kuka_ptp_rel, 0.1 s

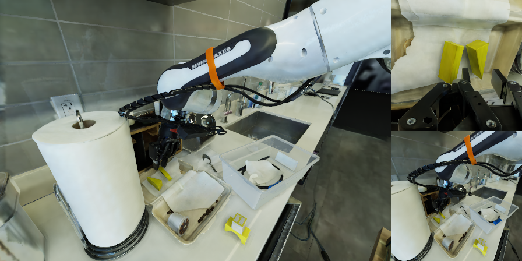R joints 30 36 -8 -86 30 125 -14, 652 360 92, -2 37 -93, -35 87 35, 36. Camera 235 512 453, 72 -52 -46, -58 -82 3

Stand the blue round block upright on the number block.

PTP_REL {A1 0.03, A2 -1.85, A3 -0.45, A4 -1.91, A5 -0.76, A6 -0.42, A7 0.86}
GRIP(36.0)
